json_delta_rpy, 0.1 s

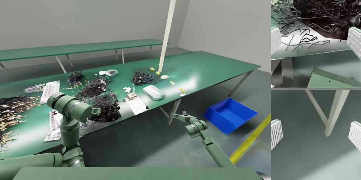R 663 -428 -106, 73 -2 -68, -3 -100 -1, 85. L 472 307 143, 46 15 -88, 30 -95 0, 85. Base. Camera 110 1 648, 79 1 -62, 0 -100 0

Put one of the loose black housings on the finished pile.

{"base": {"forward": 4.8, "left": 0.4, "turn_left": -0.4}}
